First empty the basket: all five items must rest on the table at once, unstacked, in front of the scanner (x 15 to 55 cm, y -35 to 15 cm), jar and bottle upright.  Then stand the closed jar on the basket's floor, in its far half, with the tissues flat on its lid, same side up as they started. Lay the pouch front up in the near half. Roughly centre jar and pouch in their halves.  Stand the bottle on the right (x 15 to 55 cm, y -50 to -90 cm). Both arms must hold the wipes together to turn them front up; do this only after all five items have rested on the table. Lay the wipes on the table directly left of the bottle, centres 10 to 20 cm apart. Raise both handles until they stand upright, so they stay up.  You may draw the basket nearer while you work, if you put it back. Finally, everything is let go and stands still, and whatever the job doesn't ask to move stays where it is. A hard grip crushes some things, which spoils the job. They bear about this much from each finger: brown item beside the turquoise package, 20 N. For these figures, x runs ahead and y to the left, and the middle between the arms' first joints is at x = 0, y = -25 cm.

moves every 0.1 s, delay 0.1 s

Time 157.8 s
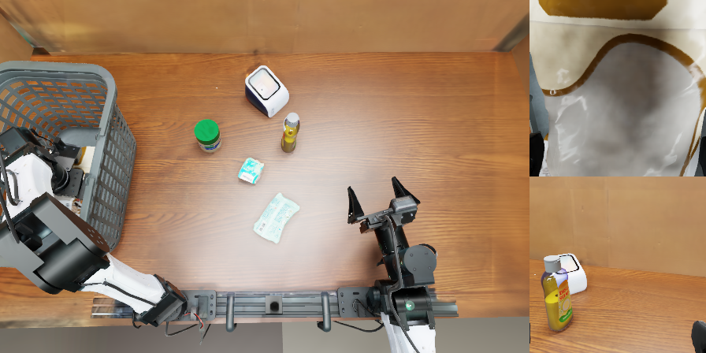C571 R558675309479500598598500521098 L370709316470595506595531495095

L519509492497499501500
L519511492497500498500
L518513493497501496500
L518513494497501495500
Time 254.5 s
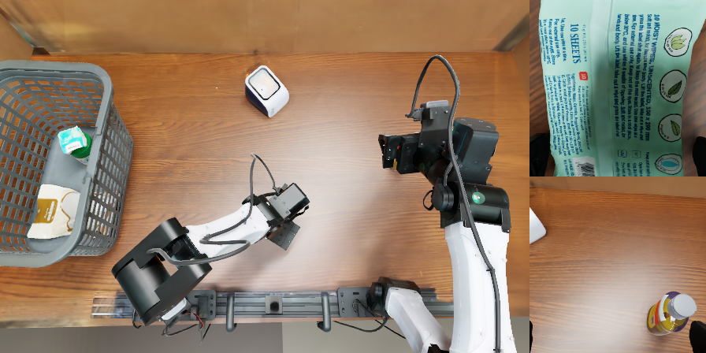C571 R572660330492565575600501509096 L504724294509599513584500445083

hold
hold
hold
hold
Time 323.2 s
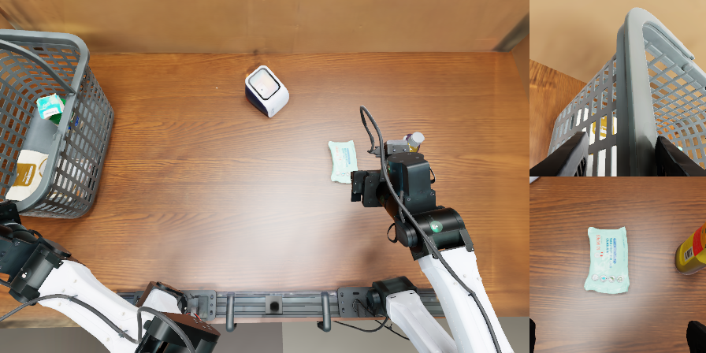C571 R560677314499578563600500501092 L361656286417537541506432573040

L499497496501497501500
L499499497
hold
hold
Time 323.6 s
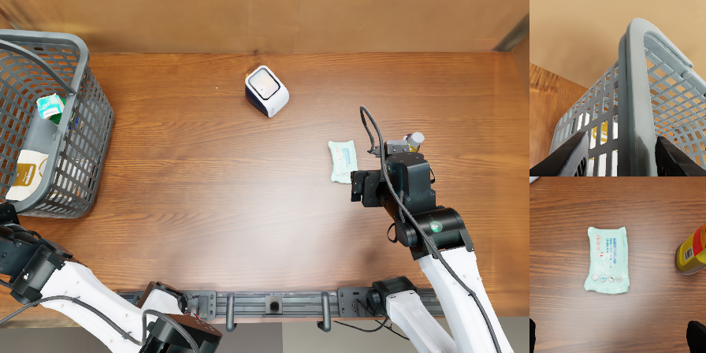C571 R560677314499578563600500501092 L361656285416537539505432573040

hold
hold
L501500505
L501500510
L501501508
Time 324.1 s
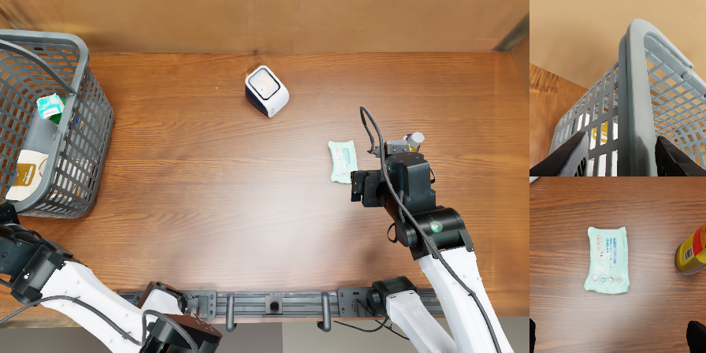C571 R560677314499578563600500501092 L361655286416536540505432573040

L499502508
L499503508
L499503510500500499500
L498503510
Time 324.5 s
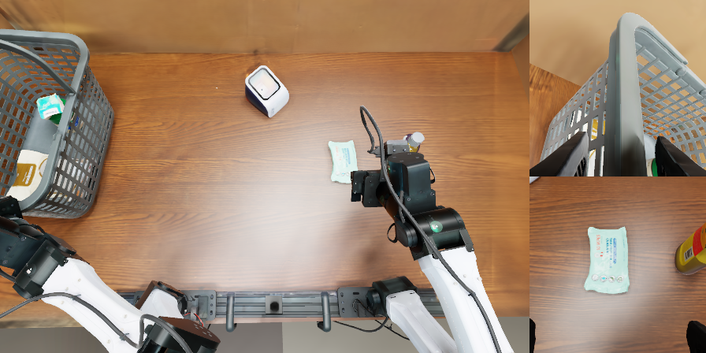C571 R560677314499578563600500501092 L362655289416535540506431573040

L498502510
L498503510
L498501507
L497500504
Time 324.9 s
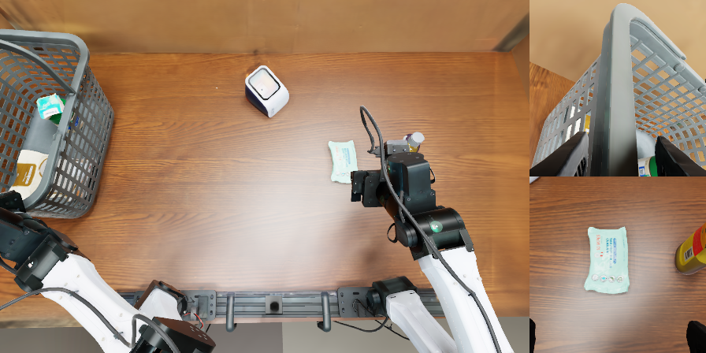C571 R560677314499578563600500501092 L362656291416536540505431572040

L497499503
L498499503
L498499503
L498499503
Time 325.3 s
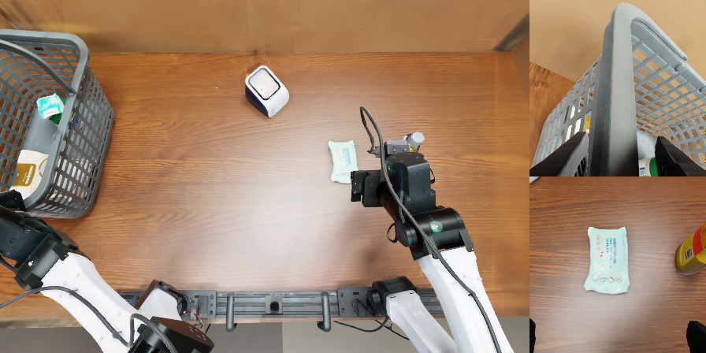C571 R560677314499578563600500501092 L362657291416536539505431573040

L498498503
L499496502
L499495502
L499495502
L499495502
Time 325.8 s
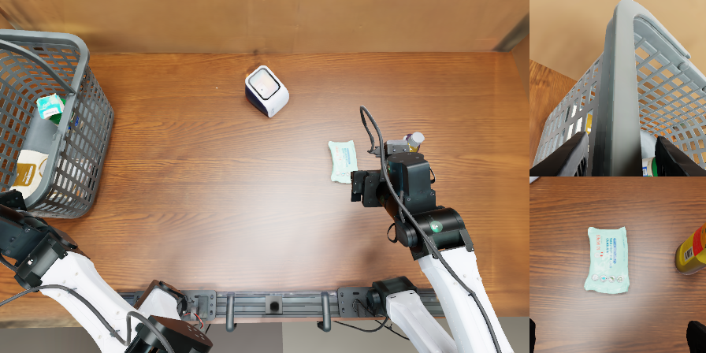C571 R560677314499578563600500501092 L362657292416537539504432573040

L499496501
L500497500
hold
L500494501
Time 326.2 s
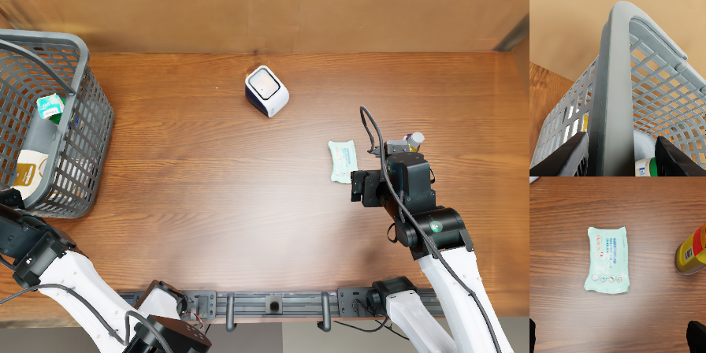C571 R560677314499578563600500501092 L361656292416536540505432573040

L501491501
L501488501501500500500
L501484502
L500477503503500502500
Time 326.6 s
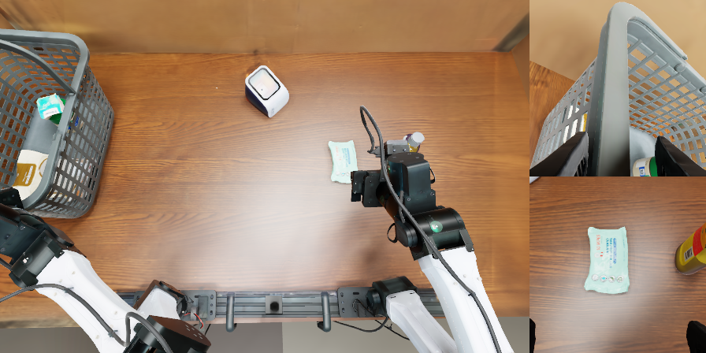C571 R560677314499578563600500501092 L362656292416539539503432574040

L500470504504500503500
L500462505505500505500
L500457505505499506500
L502470506504501504500
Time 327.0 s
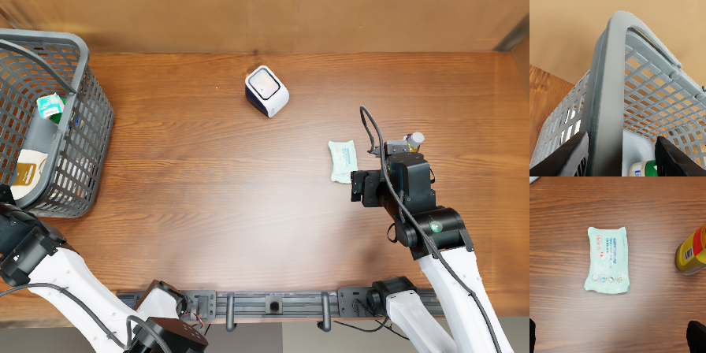C571 R560677314499578563600500501092 L361647293414535538503431572040

L503489504
L502500503
L502501502
L502501502
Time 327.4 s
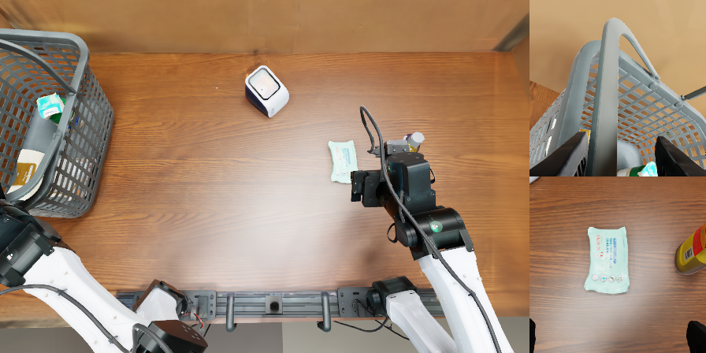C571 R560677314499578563600500501092 L361643293414533538504430571040

L502501502
L502501502
L502501502
hold
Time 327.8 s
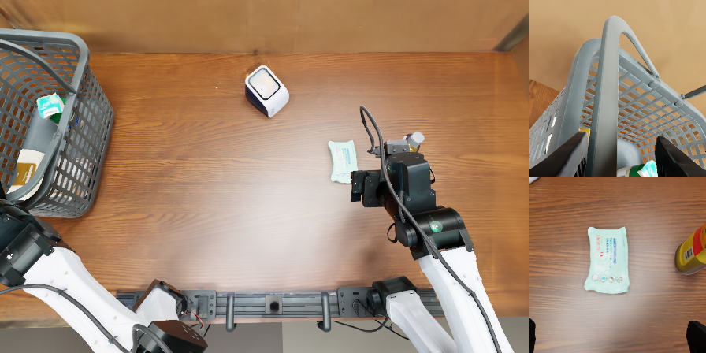C571 R560677314499578563600500501092 L361644293414534539504430571040

hold
L502503506
L502505510499500500500
L504493514497499502500
L505479514495496504500
L506465515493495506500
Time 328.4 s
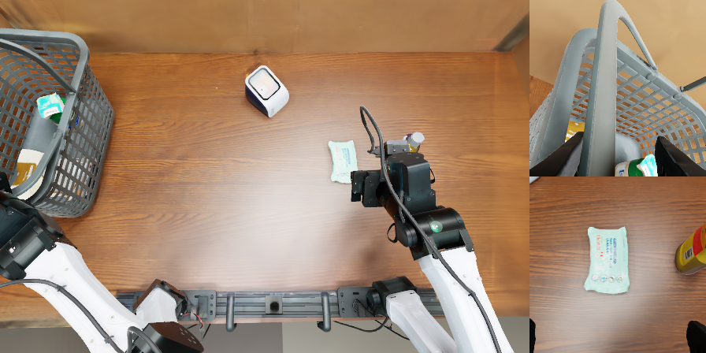C571 R560677314499578563600500501092 L363642298415535539505432573040

L507462518490494508500
L507465518486493508500
L506468518484491509500
L506470520483491510500
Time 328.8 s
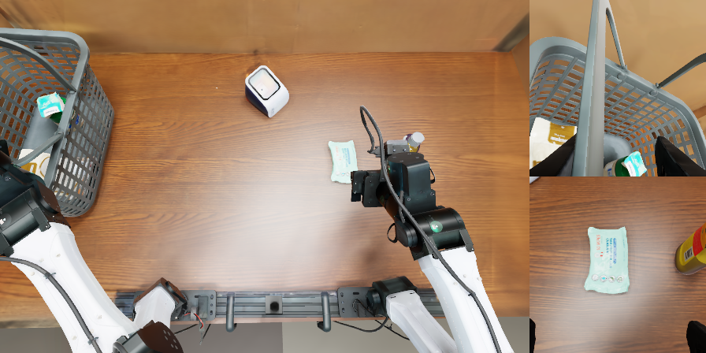C571 R560677314499578563600500501092 L368630309413533536510440579040

L506471521483491511500
L505476522482491511500
L505480523483491511500
L502487513486491509500
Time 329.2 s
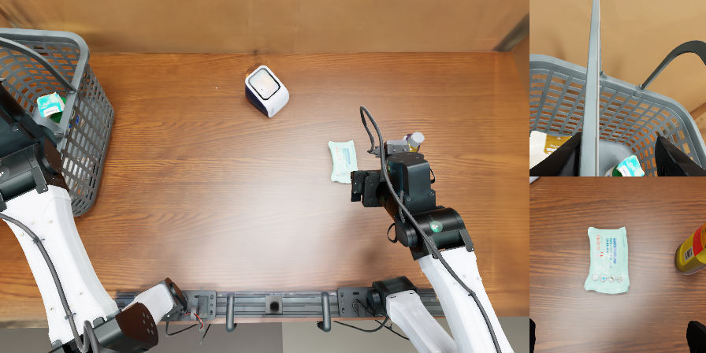C571 R560677314499578563600500501092 L373622321410530530514454587040

L501491510488491508500
L500492510488492507500
L501492513489494507500
L500495507491494505500
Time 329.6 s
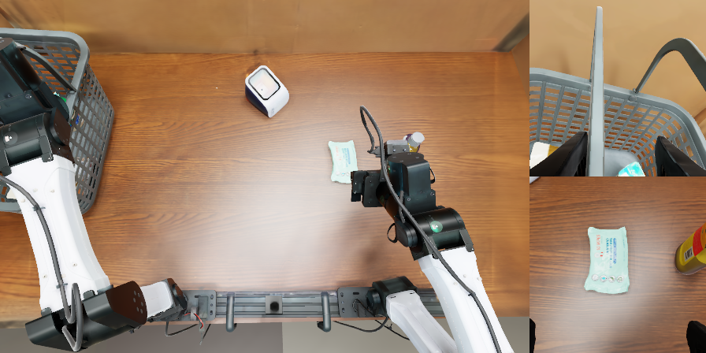C571 R560677314499578563600500501092 L374619328407527525514463592040

L500496504492495505500
L499496504493495504500
L499498505493495504500
L499499505493496504500
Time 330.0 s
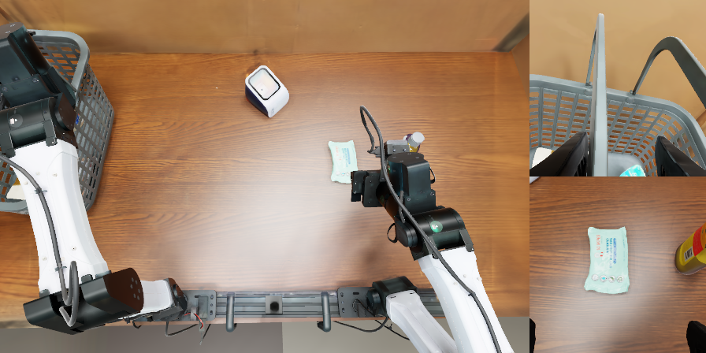C571 R560677314499578563600500501092 L375618332406526522514468594040

L499499504494496504500
L499499504494496503500
L499499505494496503500
L499500503495496503500
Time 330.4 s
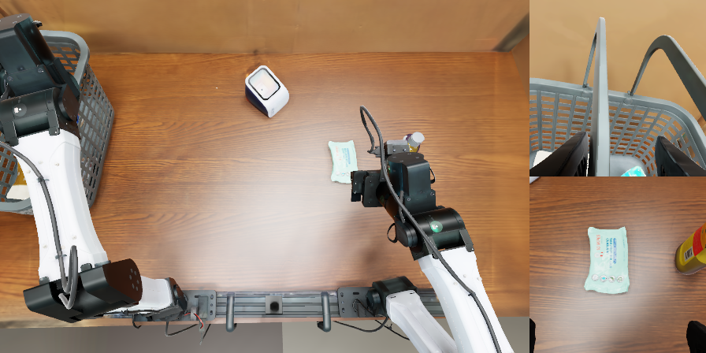C571 R560677314499578563600500501092 L376618334405525521514471595040

L499500500495497503500
L498501497496497502500
L497501497497497502500
L497500497497497502500
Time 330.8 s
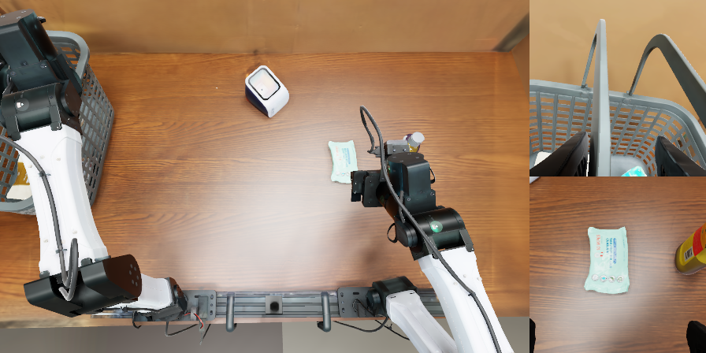C571 R560677314499578563600500501092 L376618335405525521514473595040

L497501497497497502500
L497501497497497502500
L498501498498497501500
L499502499
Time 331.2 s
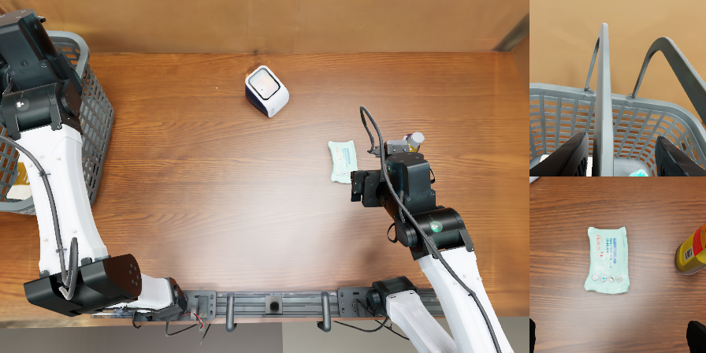C571 R560677314499578563600500501092 L376618335404523518512475596040

hold
hold
hold
hold
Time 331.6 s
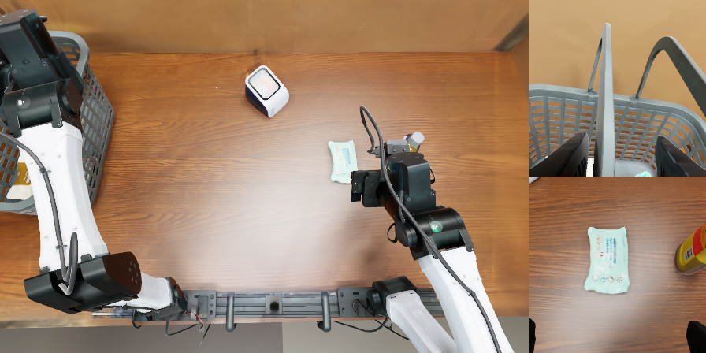C571 R560677314499578563600500501092 L376618335404523517511476597040

hold
hold
hold
L504488496501501500500
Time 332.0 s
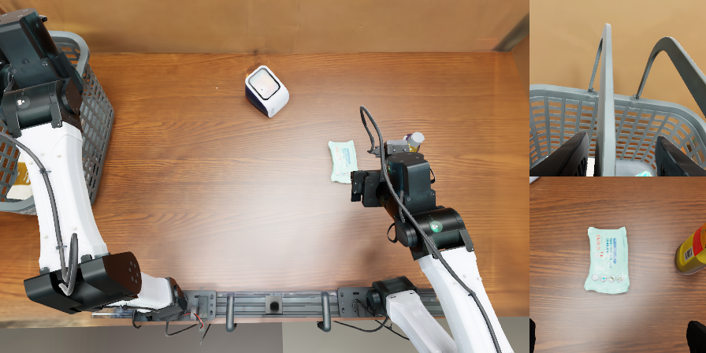C571 R560677314499578563600500501092 L376618334404523517511476597040

L508475493
L518466490501506500500
L525465489501511501500
L527480481495516501500
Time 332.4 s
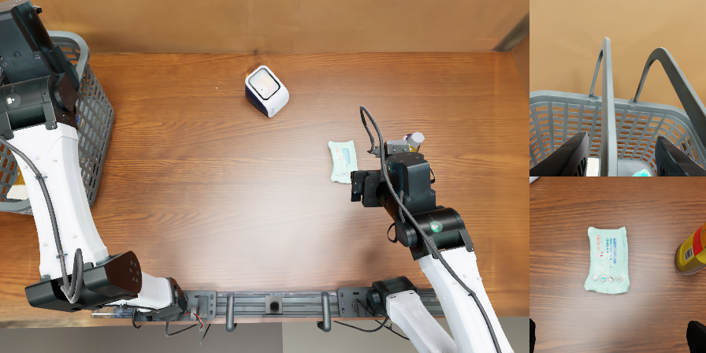C571 R560677314499578563600500501092 L380610332405524520515477596040

L527487470492520501500
L526497464488523501500
L527506469485525501500
L529514476483526501500
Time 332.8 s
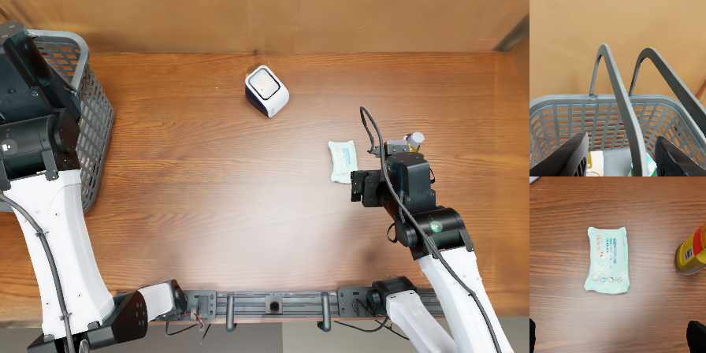C571 R560677314499578563600500501092 L389605320410524536533483593040

L532519480483526502500
L526519487486521501500
L529520491489518502500
L535524494491516503500
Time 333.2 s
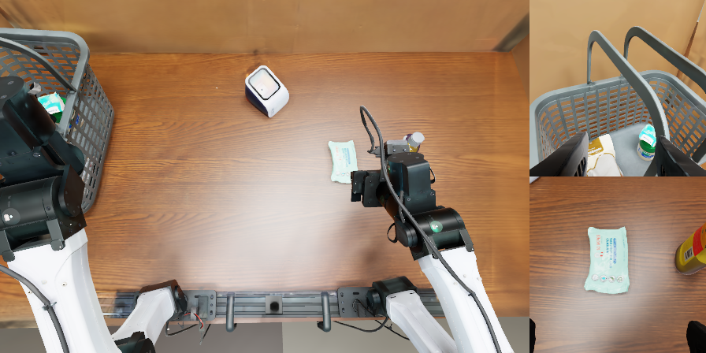C571 R560677314499578563600500501092 L397607312418527550550493586040

L539527492492515503500
L539525491496511504500
L537524490499506505500
L535526491500502506500
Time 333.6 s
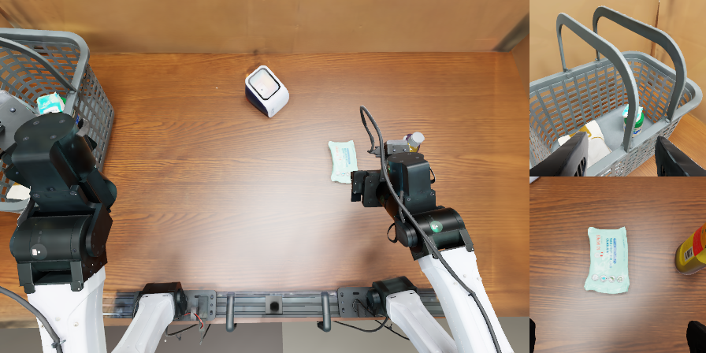C571 R560677314499578563600500501092 L413614310428527564566499575040

L519519493501498504500
L517517491503496504500
L523518490504497504500
L528520490504499504500
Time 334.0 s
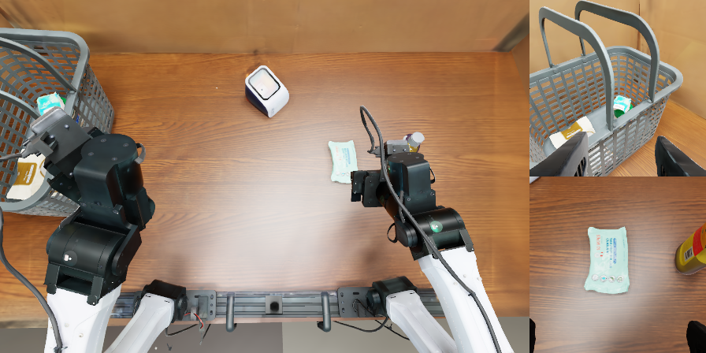C571 R560677314499578563600500501092 L424619309430522568570502572040

L517516490504496503500
L512513491505495502500
L512513493505496502500
L513512495506497501500
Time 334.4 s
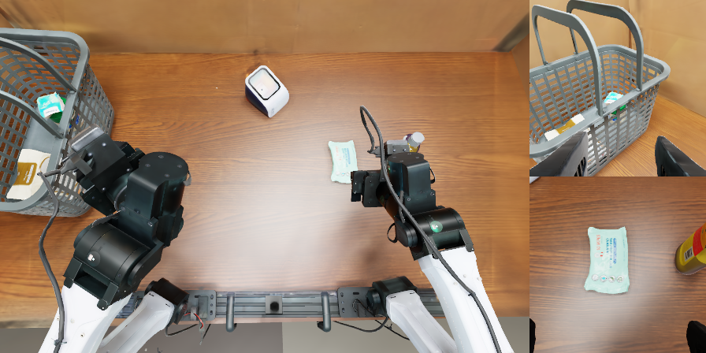C571 R560677314499578563600500501092 L431622306430519569571503571040

L512511498506497501500
L510509498507498500500
L507505498507498499500
L505504497506498499500
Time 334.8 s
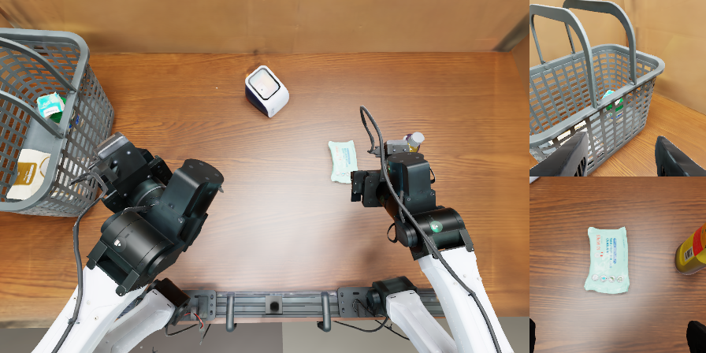C571 R560677314499578563600500501092 L436626306430516569571506570040

L505502498507498498500
L506500499508499497500
L507499499508499496500
L504499499507499497500
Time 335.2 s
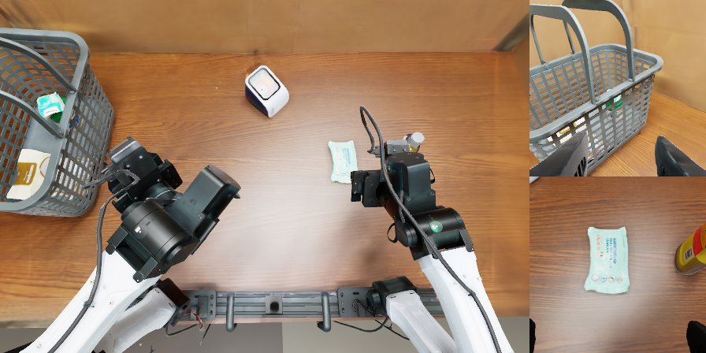C571 R560677314499578563600500501092 L438628305429515569571511570040

L502497500510498494500
L499496499508498496500
L499497499505499498500
L499498499504499498500
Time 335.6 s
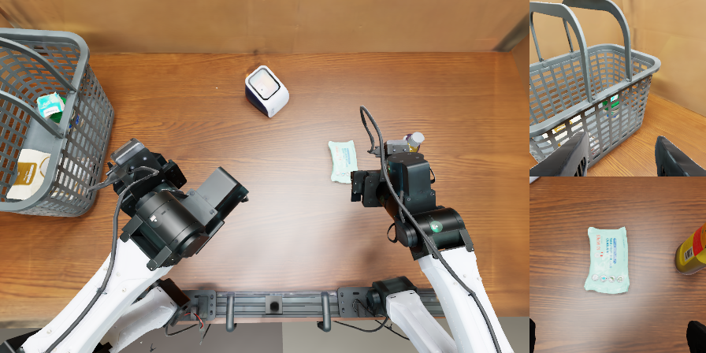C571 R560677314499578563600500501092 L439628305429514569570504571040

L498498499
L499498499
L499499499
hold
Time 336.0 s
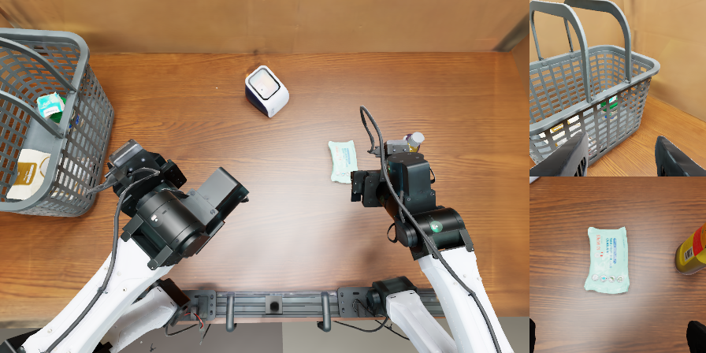C571 R560677314499578563600500501092 L439628305429513569570501572040

hold
hold
hold
hold
hold
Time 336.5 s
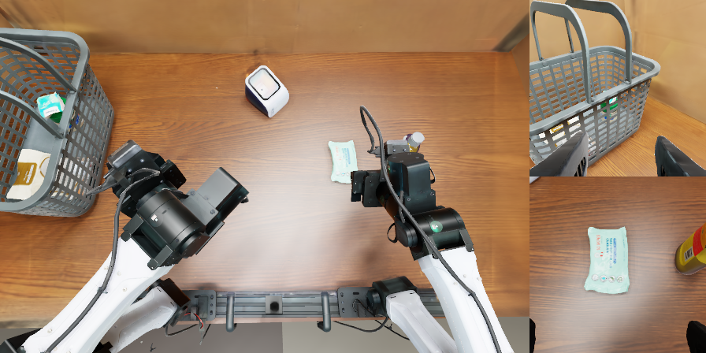C571 R560677314499578563600500501092 L439628305429513569570501572040

hold
hold
hold
hold
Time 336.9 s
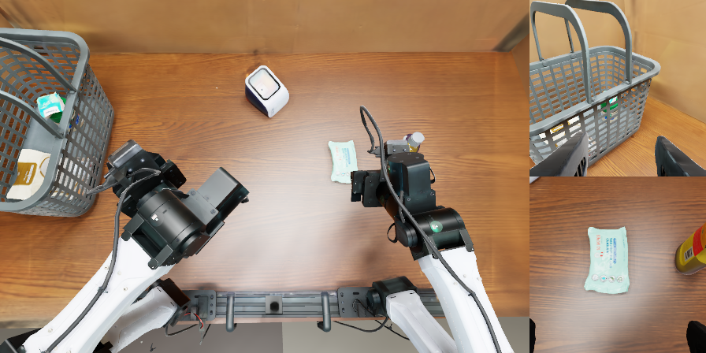C571 R560677314499578563600500501092 L439628305429513569570501572040

hold
hold
hold
hold
